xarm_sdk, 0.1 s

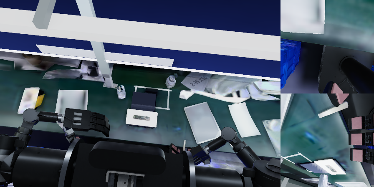R 188 -295 24, -20 3 -98, 5 100 3, 53, tips -27 91 161, -28 143 170, -32 167 148, -30 186 121. L 187 295 162, -79 -47 -39, -60 48 64, 117, tips -33 -93 162, 55 -217 211, 50 -243 185, 42 -260 153. Camera 22 -24 1405, 34 2 -94, 11 -99 2
right.set_servo_cartesian([187.9, -295.5, 24.3, 178.5, -11.7, 177.6])
right.set_gripper_position(385)
right.move_thumb(-26.5, 91.2, 161.3)
right.move_index(-27.9, 143.2, 170.3)
right.move_middle(-31.9, 167.5, 148.3)
right.move_ring(-29.7, 185.9, 120.8)
left.set_servo_cartesian([186.6, 294.7, 162.3, 121.4, -41.5, -81.4])
left.set_gripper_position(816)
left.move_thumb(-32.6, -92.7, 162.2)
left.move_index(55.0, -217.1, 210.9)
left.move_middle(49.9, -242.6, 184.8)
left.move_ring(42.1, -260.0, 153.0)

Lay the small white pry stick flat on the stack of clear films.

right.set_servo_cartesian([189.0, -295.6, 14.3, 178.1, -11.7, 177.7])
right.set_gripper_position(383)
right.move_thumb(-27.1, 90.7, 161.9)
right.move_index(-28.2, 142.7, 169.9)
right.move_middle(-32.0, 167.2, 148.2)
right.move_ring(-29.9, 185.5, 120.5)
left.set_servo_cartesian([186.7, 294.5, 162.4, 121.4, -41.5, -81.4])
left.set_gripper_position(814)
left.move_thumb(-32.5, -92.8, 162.1)
left.move_index(55.5, -217.3, 210.9)
left.move_middle(49.7, -242.5, 184.8)
